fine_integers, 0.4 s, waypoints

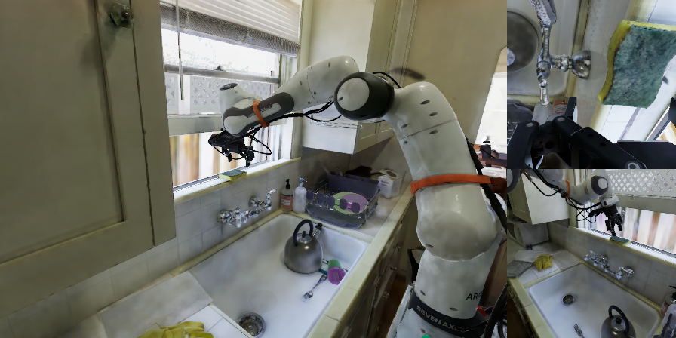R 756 -96 339, 18 -34 -92, 97 24 9, 88. Camera 14 626 626, 65 -71 -29, -73 -68 3
75598,-9551,33900,17249,21725,-2267,8800

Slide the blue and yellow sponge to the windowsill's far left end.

78192,-8971,29476,17440,21980,-2938,8800
